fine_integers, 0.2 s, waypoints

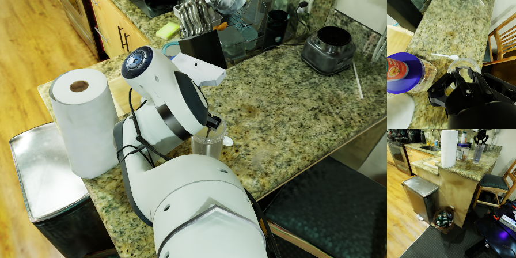R 704 -66 181, 28 -42 -86, -69 -71 12, 34. Camera 155 9 824, 64 -4 -77, -7 -100 -1
70443,-6602,18079,25888,-10032,6169,3380

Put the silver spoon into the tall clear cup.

70002,-6288,18261,25890,-10107,6319,843
